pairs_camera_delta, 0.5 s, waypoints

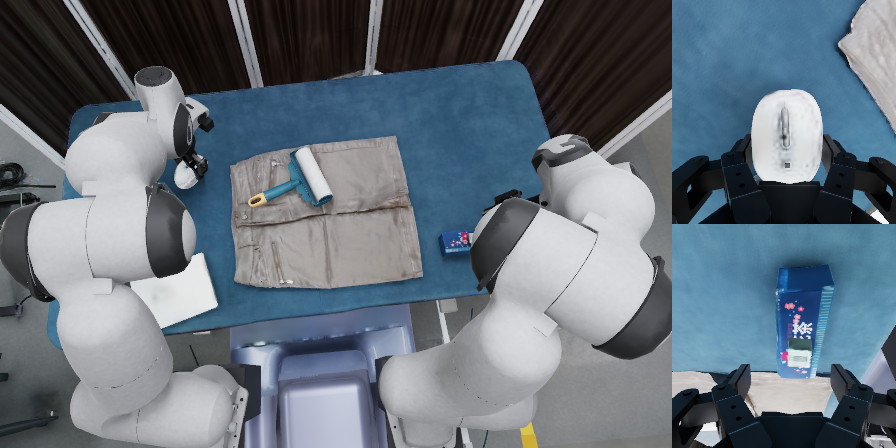R 379 11 1071, -57 29 77, 9 95 -29, 70. L -384 -146 1147, -9 44 89, 83 53 -18, 57. Camera 1116, 1 -32 -95

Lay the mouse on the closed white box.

R: position x=-81 y=-12 z=-23 rotation rx=-1.2 ry=+2.0 rz=-0.6 grip=+1 | L: position x=+56 y=+118 z=-72 rotation rx=-1.1 ry=-2.2 rz=-3.9 grip=-40
